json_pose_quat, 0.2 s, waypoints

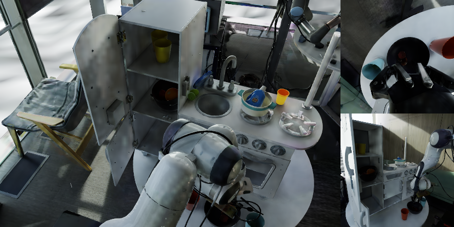R 474 -185 -349, -2 -2 -100, 36 93 -3, 48. Camera -215 -183 853, 68 26 -69, 36 -93 0
{"arm": {"position": [0.474, -0.185, -0.349], "rotation": [0.007, -0.185, -0.983, 0.014], "gripper": 0.048}}

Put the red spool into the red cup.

{"arm": {"position": [0.474, -0.186, -0.360], "rotation": [0.007, -0.186, -0.983, 0.008], "gripper": 0.047}}
